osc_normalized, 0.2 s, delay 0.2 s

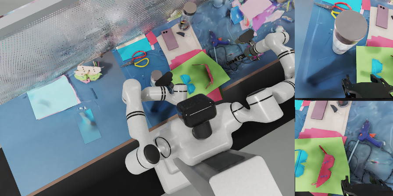R 252 -458 113, 14 14 -98, 18 -98 -12, 65. L 234 -55 113, 20 -14 -97, 18 -97 17, 64. Camera 74 185 1246, 15 -7 -99, -41 -91 0

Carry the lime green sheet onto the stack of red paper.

done
